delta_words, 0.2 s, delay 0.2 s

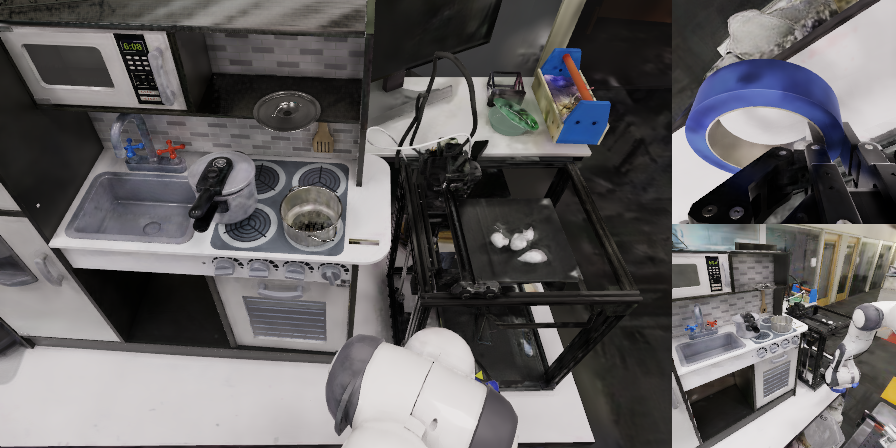R 247 1171 373, 15 97 16, -83 4 56, 17. Camera 1249, 1 77 64, 100 -1 0

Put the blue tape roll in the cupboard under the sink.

R left 67 up 23 near 6 tipnear 3 ccw 7 tipleft 3 close 17
